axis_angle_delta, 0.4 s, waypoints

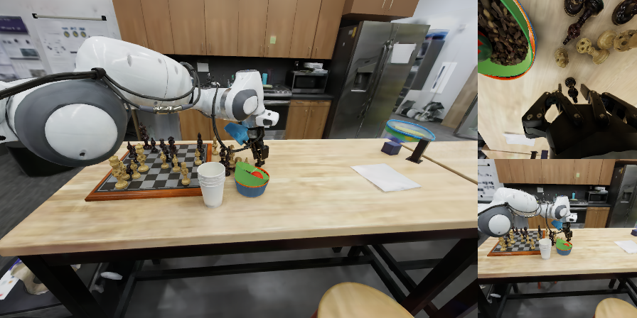R 707 -457 30, 11 -18 -98, 85 53 0, 51. Camera 36 -457 413, 86 11 -50, 14 -99 3

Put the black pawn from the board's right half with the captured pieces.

position: -0.4 0.4 5.8; rotation: 0.98 0.06 0.17 0.3; gripper: 5.0
